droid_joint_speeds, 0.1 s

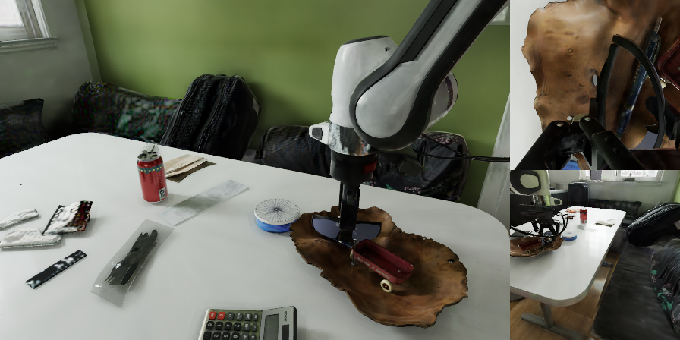R joints 9 27 0 -124 1 153 -29, 551 82 55, -1 -1 -100, -59 81 0, 59. Camera 238 556 439, 71 -57 -42, -63 -77 -3

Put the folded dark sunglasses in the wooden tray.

[0.00, -0.01, 0.00, 0.00, 0.00, -0.01, 0.00, 0.79]
